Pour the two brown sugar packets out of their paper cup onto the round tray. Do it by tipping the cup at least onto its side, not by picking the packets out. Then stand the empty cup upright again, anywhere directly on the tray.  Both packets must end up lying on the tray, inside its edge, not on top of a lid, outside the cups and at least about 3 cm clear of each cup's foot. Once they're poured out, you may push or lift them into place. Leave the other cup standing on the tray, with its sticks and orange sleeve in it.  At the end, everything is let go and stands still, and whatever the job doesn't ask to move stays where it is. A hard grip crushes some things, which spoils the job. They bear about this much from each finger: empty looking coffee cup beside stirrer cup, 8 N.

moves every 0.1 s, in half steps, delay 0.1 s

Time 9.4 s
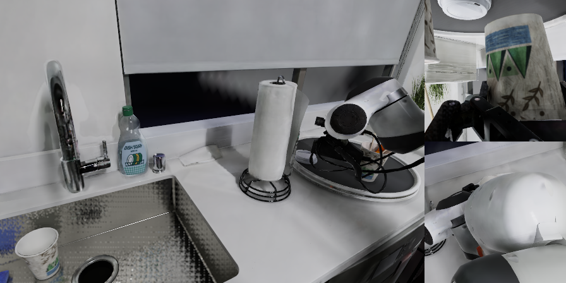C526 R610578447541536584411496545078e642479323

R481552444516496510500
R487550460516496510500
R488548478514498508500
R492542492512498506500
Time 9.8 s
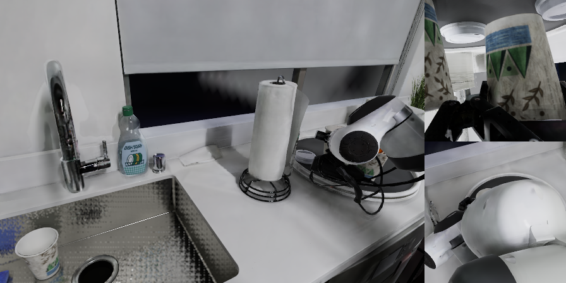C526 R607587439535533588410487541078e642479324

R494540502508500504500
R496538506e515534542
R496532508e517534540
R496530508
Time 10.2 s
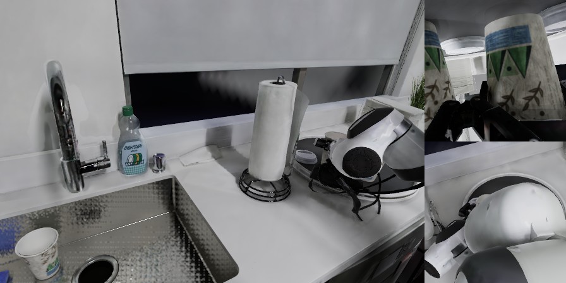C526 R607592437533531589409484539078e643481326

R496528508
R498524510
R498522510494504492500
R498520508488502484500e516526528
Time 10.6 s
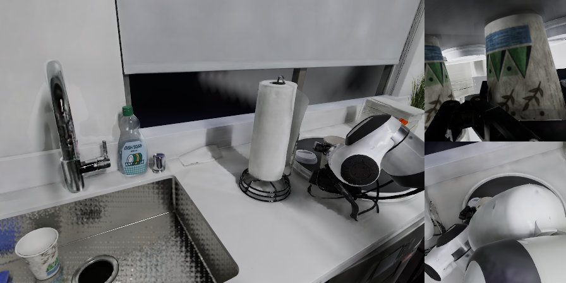C526 R607596437533531589409484539078e644484329

R500520508482502478500e516526526
R502522508478504474500
R504520508482506480500
R502518508488506488500
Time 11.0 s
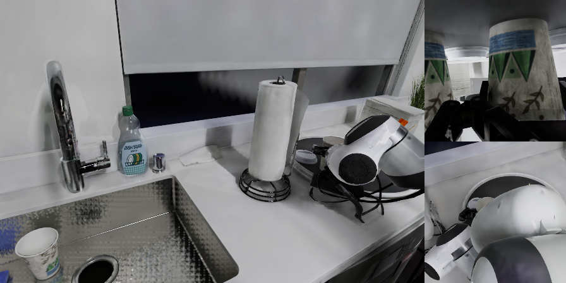C526 R607597437534534588408495538078e646485330

R502514508492506492500
R504512506492508494500
R504512508494508494500
R504510508494508496500
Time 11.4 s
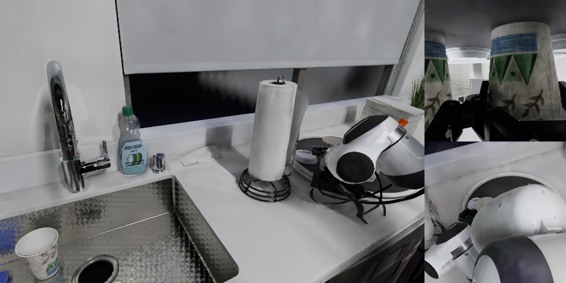C526 R607597437535534587408497538078e646485331

R500510506496506496500
R500508504
R498506502
hold
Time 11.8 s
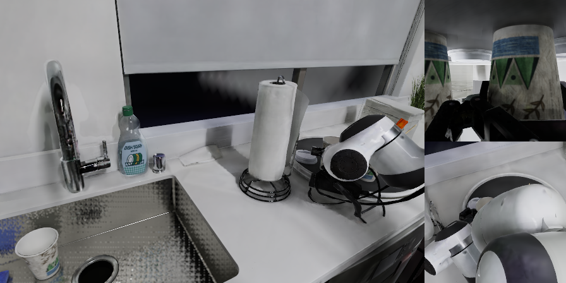C526 R607599438538536585409499541078e646487333

hold
R498496498
R498496498
R498496498
R500496498
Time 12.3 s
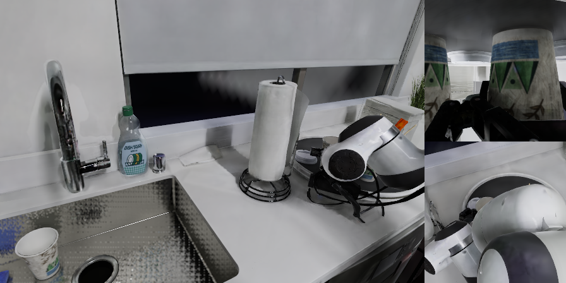C526 R607599438538536585409500541078e646488333

R500496498
R502496500
R502496500
R504496500
R502496500
R502496500
R502496500
hold
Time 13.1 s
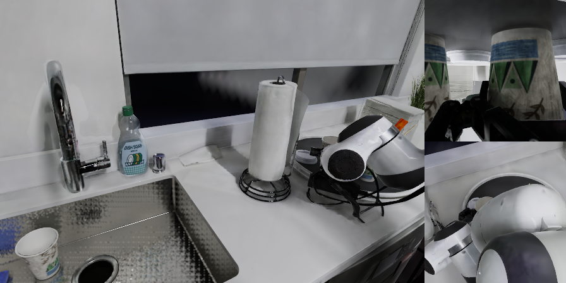C526 R606599438538536585409500541078e646487333

hold
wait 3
R502500492
R502496488498498502500
R502480488
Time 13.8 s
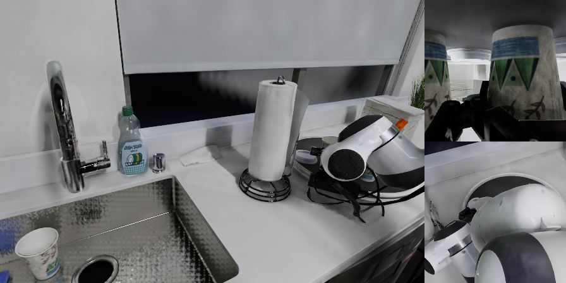C526 R607598438539535585409500541078e646487333

R502462490
R502436492
R502416494
R504408498
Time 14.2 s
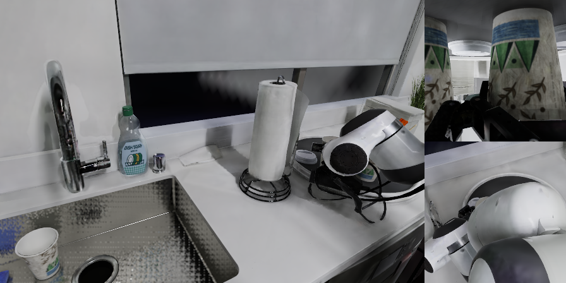C526 R607593438539535585409499542078e645483329

R506408504496498498500
R510422514496500498500
R510434524496502498500
R508460522
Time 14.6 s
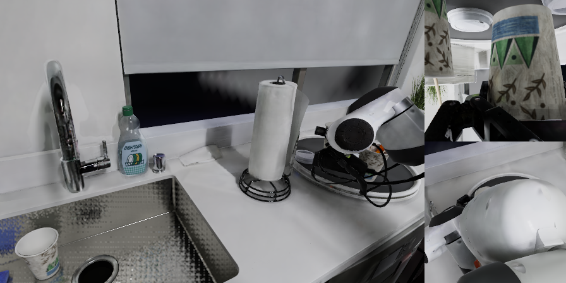C526 R607580439539535585410499543078e643477321

R504482516
R502498510
R500504506
R500504506
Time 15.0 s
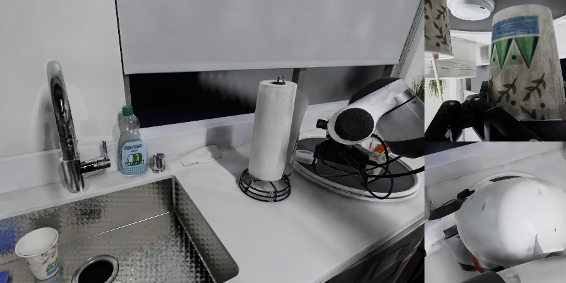C526 R608576441541534585410499544078e643475319

R500504506
R500504506
R500504506
R498506506
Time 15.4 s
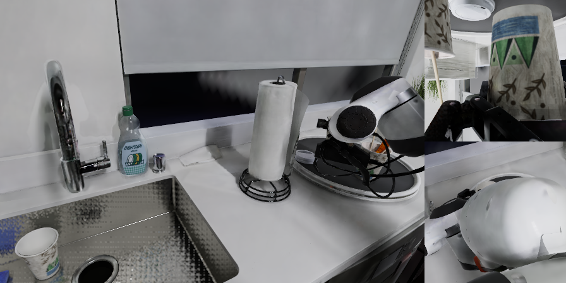C526 R608575441540536584410500543078e643475319

R496506504
R496506504
R498504502
hold
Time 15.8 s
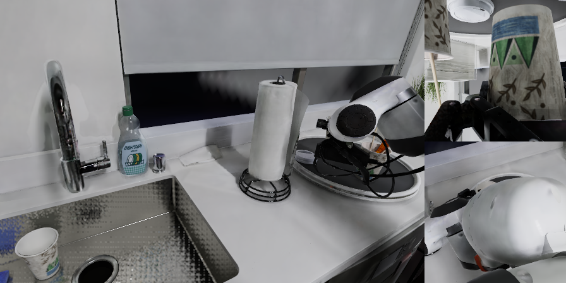C526 R608576441540537584410500543078e644476319

hold
hold
hold
R508488528496496484500
R515480556492492470500
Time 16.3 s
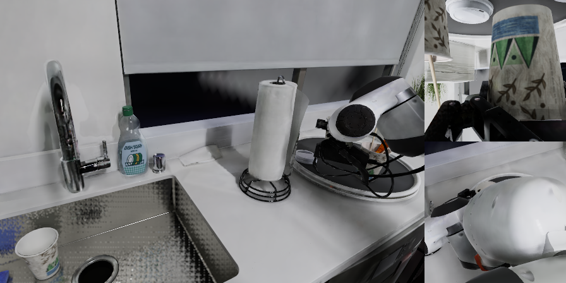C526 R608576442539537584409500542078e645476320

R517482558494492472500
R521486574492492466500
R519492582489488462500
R511494570492490466500
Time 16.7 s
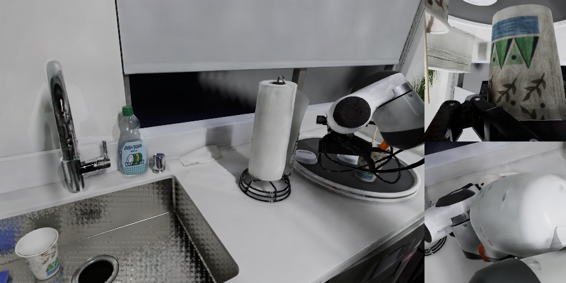C526 R612572451542535584409518538078e646479323

R509498578492488464500
R509498586491486458500
R505498572494488466500
R509502580493488462500
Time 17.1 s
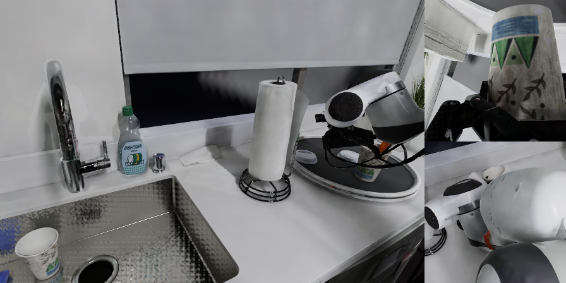C526 R614571460543534584411534532078e647483328

R511504586491488458500
R507504572494490466500
R509508578493488462500
R509512586491486458500
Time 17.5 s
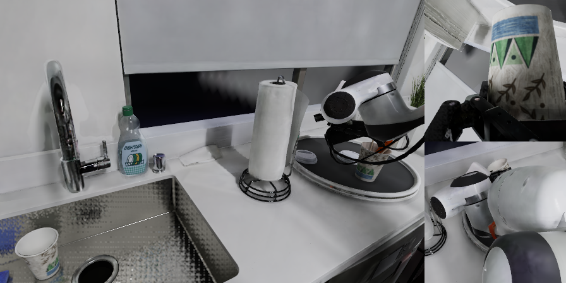C526 R617571470544531584417550525078e648488334

R505510572494488464500
R505516580491488462500
R505518588489484460500
R501514574494486466500
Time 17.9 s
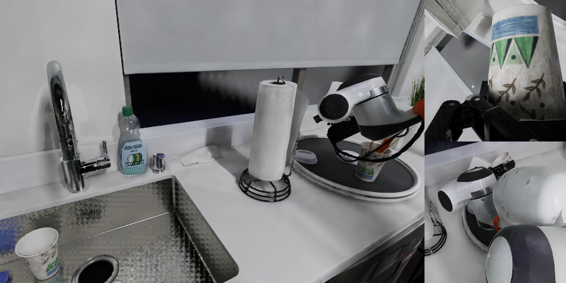C526 R620572480546528584427566518078e648494339

R495512552485482454500e472534526
R490510530477480442500
R484504516467474424500
R482498510459472413500
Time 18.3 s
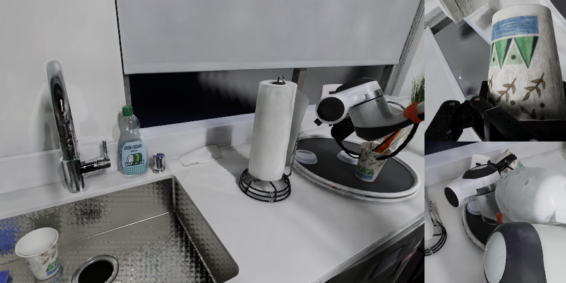C526 R622574486545526585444582505078e646500343

R486498506457472411500
R490498502457474413500
R494518500463478425500
R496536496469480436500
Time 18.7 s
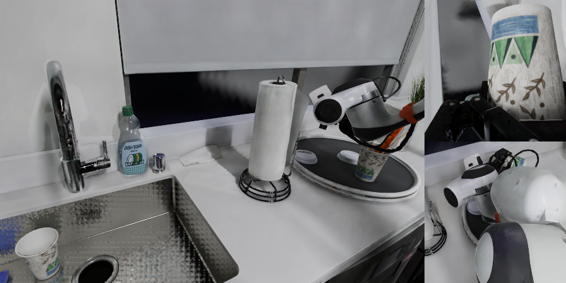C526 R620575488545525586485597480078e643500343

R496556496473482444500
R494570496475484448500
R492570498475484448500
R488562502477482448500
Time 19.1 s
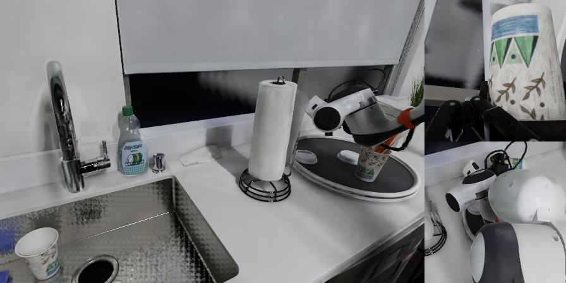C526 R621582487545526585514592464078e641502345

R490536504483484456500
R492516502487486462500
R496500500492488468500
R498494496492488470500
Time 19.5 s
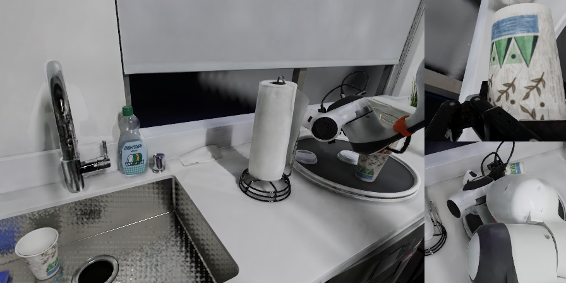C526 R621589486546527585535583455078e640505346

R500492494492488472500
R500492490492488472500
R500492486490488470500e476478486
R500490482490486468500e476474484
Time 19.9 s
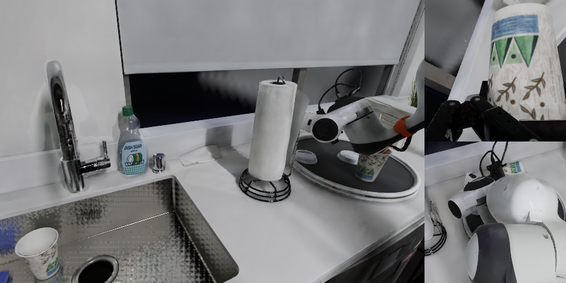C526 R623590486546526585546574452078e639505346

R500488478487486462500
R502488476483484460500
R502488474481484456500
R504488472479484454500
